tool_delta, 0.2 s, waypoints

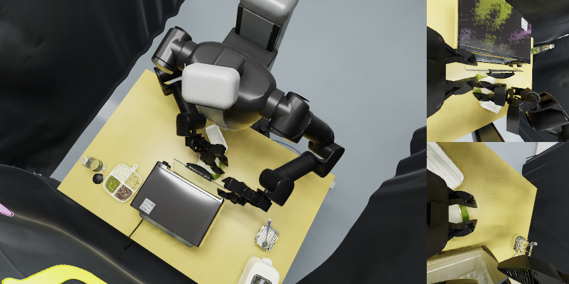R 58 1390 227, 56 75 -36, -41 -14 -90, 36. L 35 1263 130, -56 77 32, 50 0 87, 32. Camera 1455, 0 97 25, 100 0 0

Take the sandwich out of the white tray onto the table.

R503499504500499499501 L500500500500500500501
